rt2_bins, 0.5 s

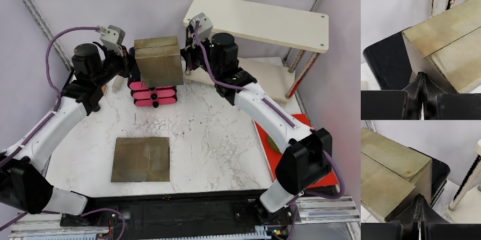R 459 -32 351, 78 62 -9, 63 -78 2, 0. L 454 130 328, 86 -50 -15, -50 -87 3, 0. Camera -101 -35 858, 51 2 -86, 0 -100 -2

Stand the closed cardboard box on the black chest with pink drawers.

0 165 154 122 128 128 128 255 165 152 123 128 129 128 255
